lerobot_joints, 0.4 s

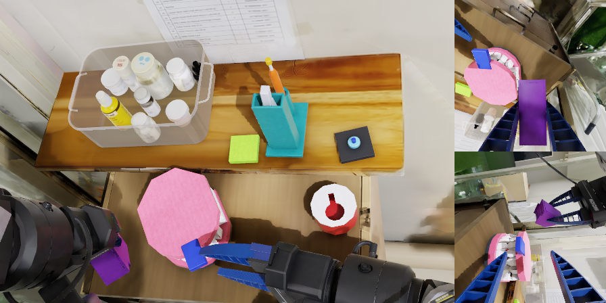R joints -11 -39 23 -112 65 -46 -74, 313 32 62, 14 99 -7, 11 6 99, 64. L joints -117 78 -87 -136 -82 -81 -28, 306 177 114, 25 10 -96, -56 83 -6, 36. Camera 151 -195 717, 42 31 -85, 14 -95 -28
{"right_j1.pos": -10.8, "right_j2.pos": -38.6, "right_j3.pos": 22.8, "right_j4.pos": -112.1, "right_j5.pos": 65.4, "right_j6.pos": -46.3, "right_j7.pos": -74.4, "right_grip.pos": 62, "left_j1.pos": -117.0, "left_j2.pos": 78.3, "left_j3.pos": -87.0, "left_j4.pos": -135.9, "left_j5.pos": -82.2, "left_j6.pos": -80.9, "left_j7.pos": -27.9, "left_grip.pos": 35}

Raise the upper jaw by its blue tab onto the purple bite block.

{"right_j1.pos": -13.2, "right_j2.pos": -36.7, "right_j3.pos": 25.3, "right_j4.pos": -111.3, "right_j5.pos": 67.8, "right_j6.pos": -44.6, "right_j7.pos": -73.3, "right_grip.pos": 62, "left_j1.pos": -117.0, "left_j2.pos": 78.3, "left_j3.pos": -87.0, "left_j4.pos": -135.9, "left_j5.pos": -82.2, "left_j6.pos": -80.9, "left_j7.pos": -27.9, "left_grip.pos": 0}
